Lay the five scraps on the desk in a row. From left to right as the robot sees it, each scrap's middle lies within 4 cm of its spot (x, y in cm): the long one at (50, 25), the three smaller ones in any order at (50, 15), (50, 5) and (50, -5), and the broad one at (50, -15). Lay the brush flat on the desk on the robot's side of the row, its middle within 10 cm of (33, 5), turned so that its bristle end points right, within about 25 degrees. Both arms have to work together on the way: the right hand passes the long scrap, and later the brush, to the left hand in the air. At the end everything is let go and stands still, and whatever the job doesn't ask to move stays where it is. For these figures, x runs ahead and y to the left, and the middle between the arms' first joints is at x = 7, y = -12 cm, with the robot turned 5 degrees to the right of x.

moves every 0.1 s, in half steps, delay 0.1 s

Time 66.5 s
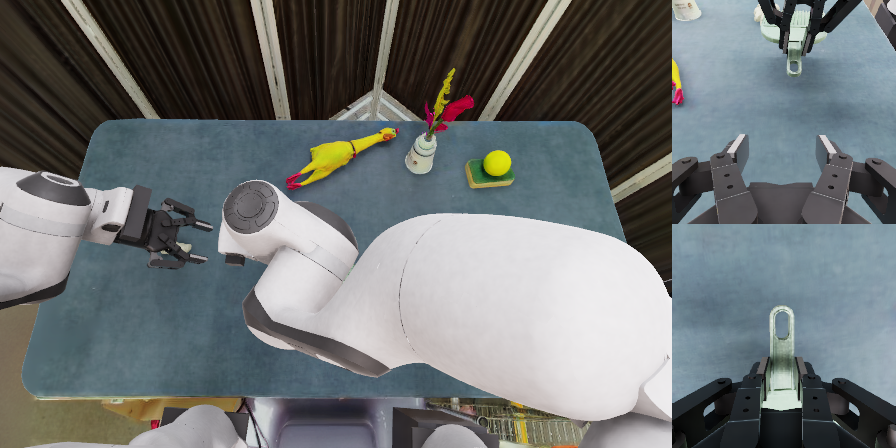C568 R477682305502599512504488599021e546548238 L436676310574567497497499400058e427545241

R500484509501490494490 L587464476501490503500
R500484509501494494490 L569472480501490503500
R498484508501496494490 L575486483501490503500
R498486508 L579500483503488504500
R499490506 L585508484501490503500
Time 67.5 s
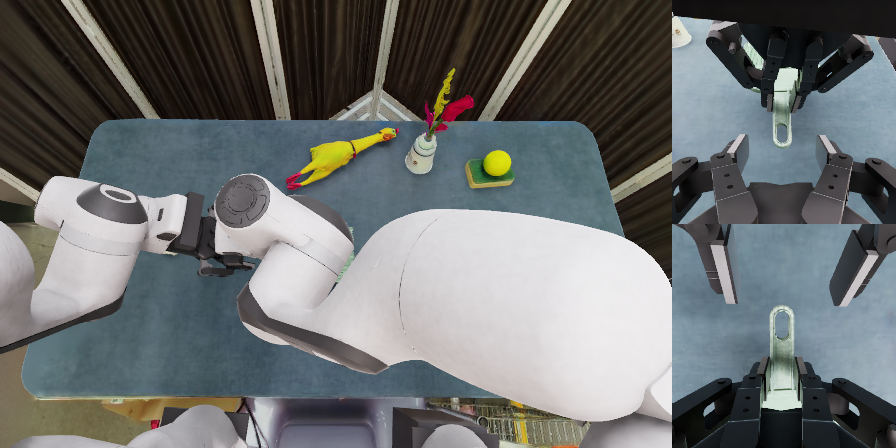C568 R477680306504599512498488599021e546548238 L460674306575566499498500400058e431542231

L525534495501494507500
L520534497502494505500
L517532498502496505500
L515530497502496505500
L513528498502496505500
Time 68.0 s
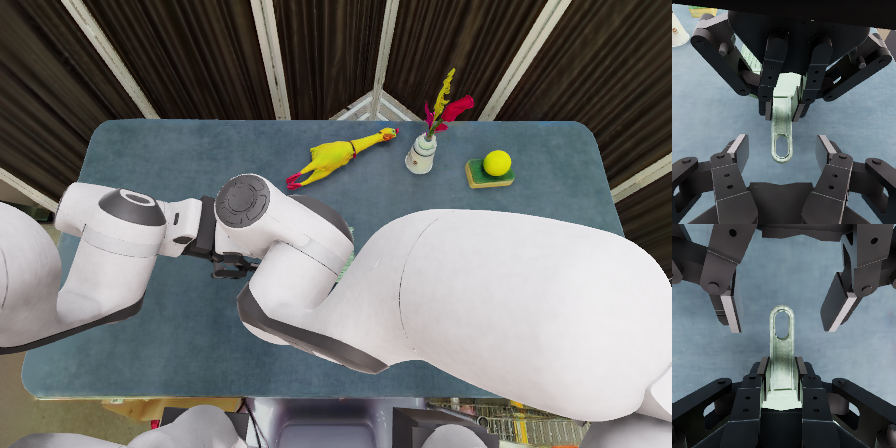C568 R477680306504599512498488599021e546548238 L465677305575566499500499400058e432543234

L513528498502496505500
L510524498502496505500
L504520500501496507500
L502516501501496507500
L499512502502494505500
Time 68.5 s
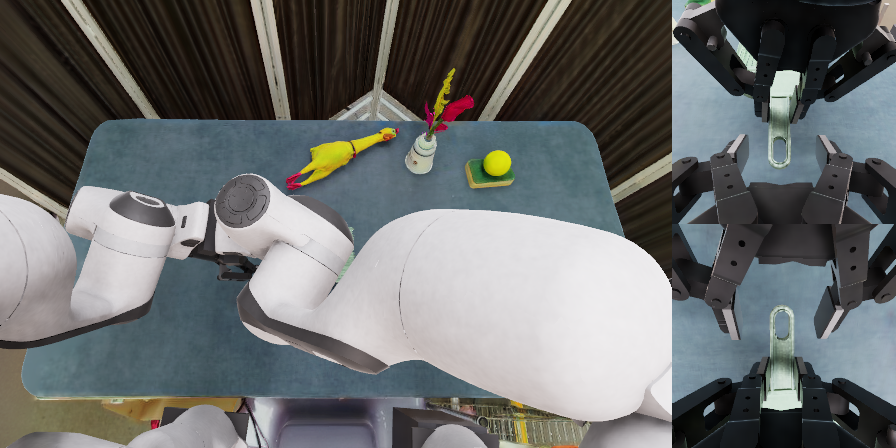C568 R477680306504599512498488599021e546548238 L467679305575566499499499400058e433543236

L499512502502494505500
L499512502502494505500
L501510498502496505500
L503508495
L501504494
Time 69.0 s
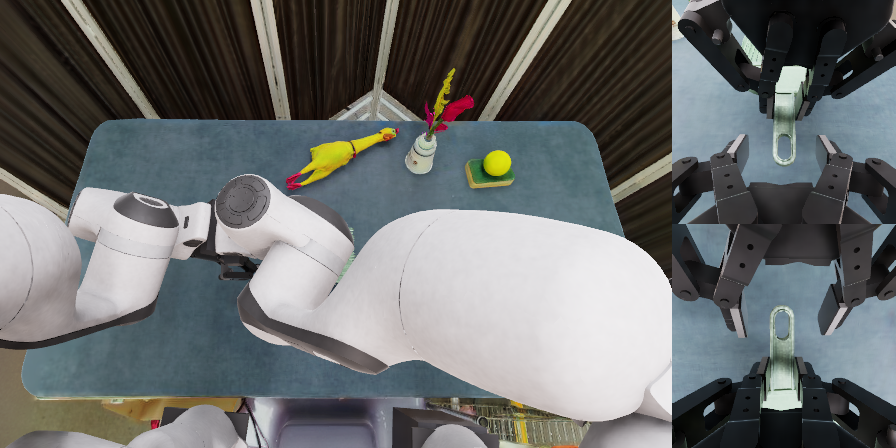C568 R477680306504599512498488599021e546548238 L467680306574567501501500400058e434543236

hold
hold
L499496502
L499496502
L499496502
L499496502
L499496502
L499496502
L499496502
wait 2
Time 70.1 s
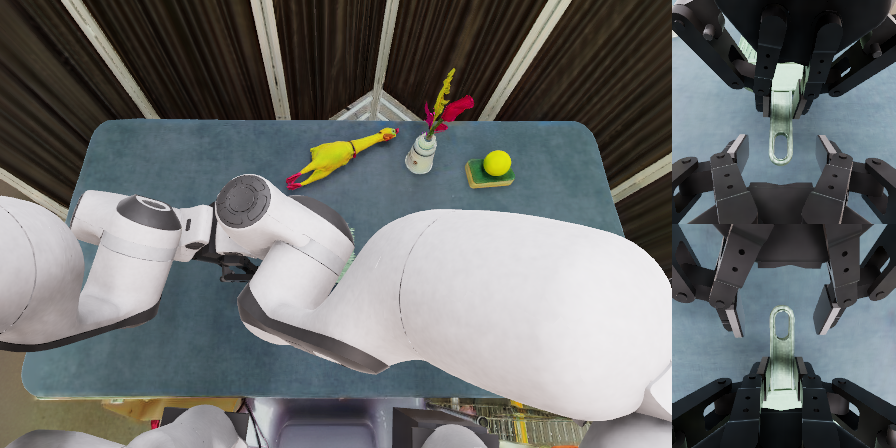C568 R477680306504599512498488599021e546548238 L467681305573568501502500400058e434543236

hold
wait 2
L498500499498500499460
L499500497498500499460
L501500498498500499460
L501500498498500499460
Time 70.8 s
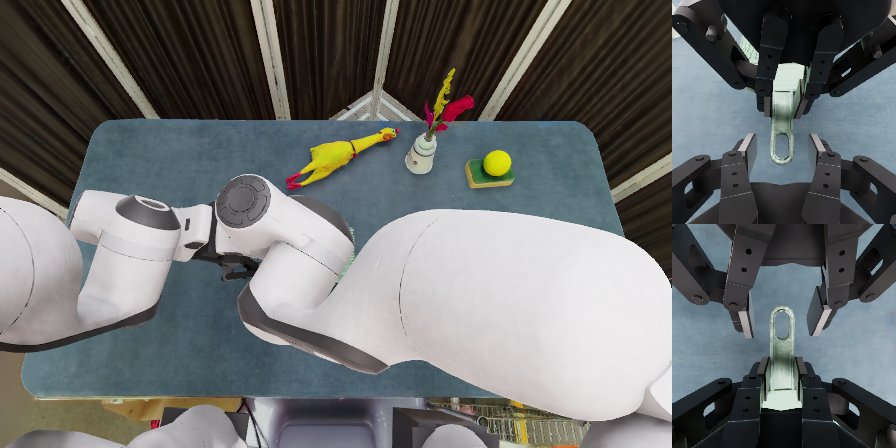C568 R477680306504599512498488599021e546548238 L467681305573568502502500400045e434543236

L501500498498500499465
L501500498498500499475
L502500496498502499480
L502500496498502499480
L502500496498502499480
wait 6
R497498501500498500526
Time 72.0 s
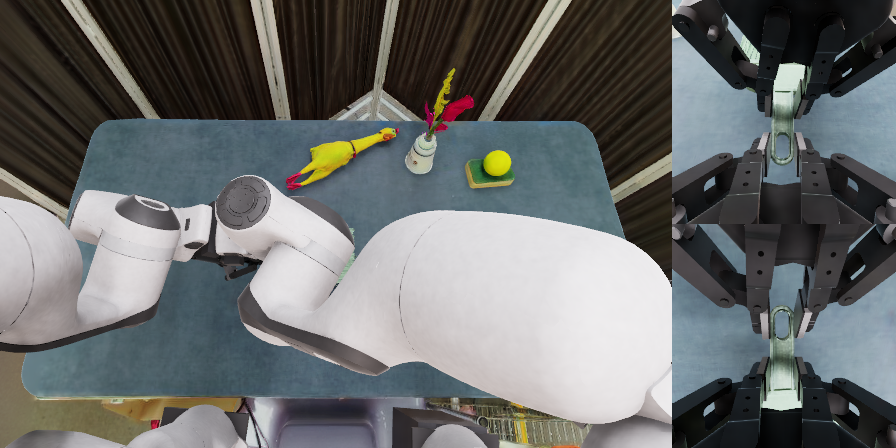C568 R477680306504599512498488599021e546548238 L467681305573568501502500400020e434543236

R497496501500498500526
R499492502500498500526
R500492500500498500518 L498502504
R518470500500498500509 L496502507
R537452499 L496502507
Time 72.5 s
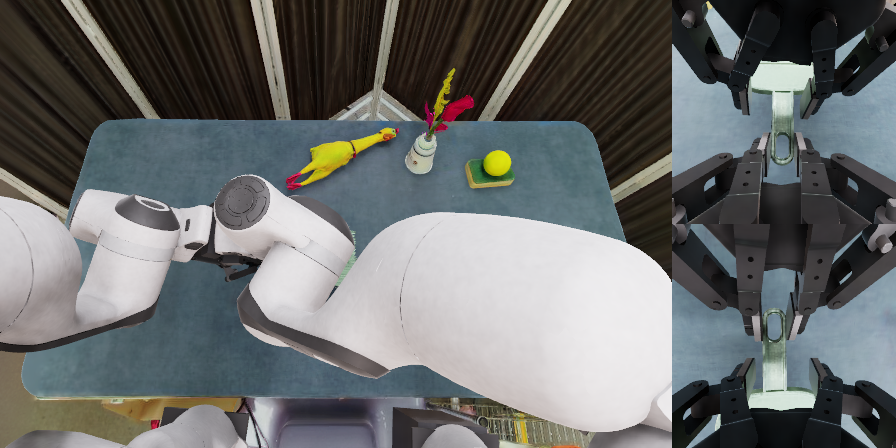C568 R477679306504599513498487599046e546548237 L467680304574567500500499400020e434543236

R542448498 L496502507
R566464499496500498538 L471504496
R583486497495500497538 L445506484
R594504494492498498535 L426506474
R596520494491500500526 L422508454
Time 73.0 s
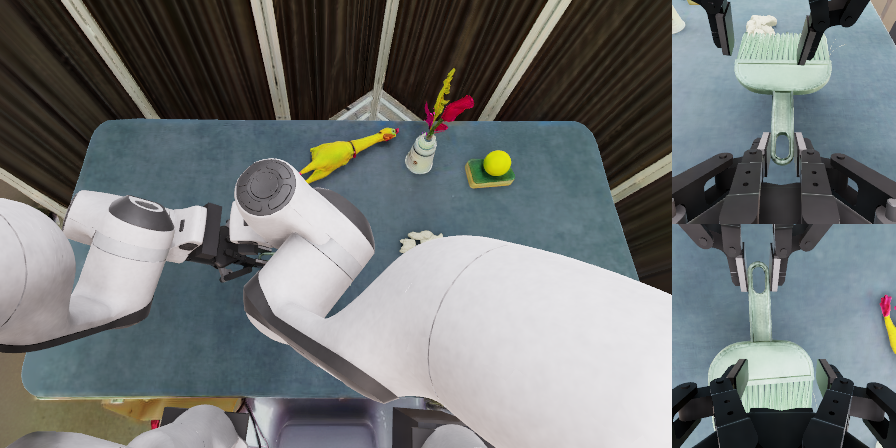C568 R486672309504599514499486599063e547544228 L463681304573568500501498400020e433543236

R591526499493500501517 L429508437
R586530500492500502508 L438508426504502500490
R563524497494498503500 L460500440505502498490
R560524498494498503500 L465496438507502499490
R564524500494500503500 L462496435507502499490
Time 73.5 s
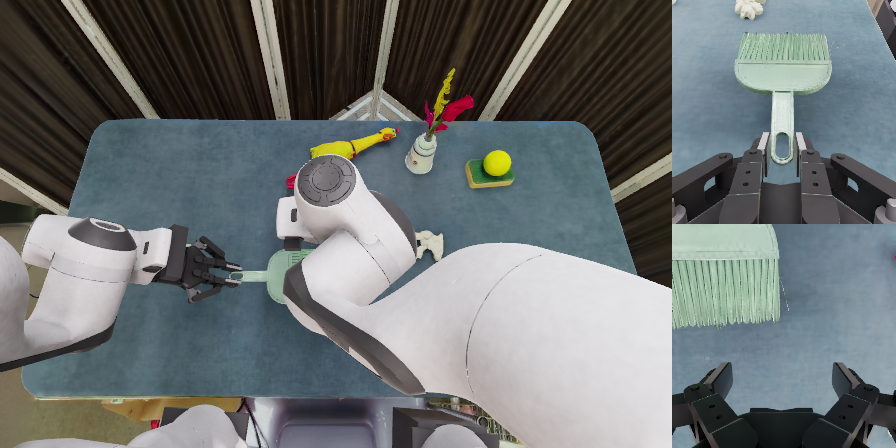C568 R502675311504599512501488599084e549543225 L449685295572569499503496400020e429543234

R572528502492500502500 L455500426509502500490
R559524500494500503500 L465498438509502500490
R561526501493500505500 L468512442509502500490
R563528502493500505500 L468528445509502500490
R573530503491500504500 L464544440508502502490
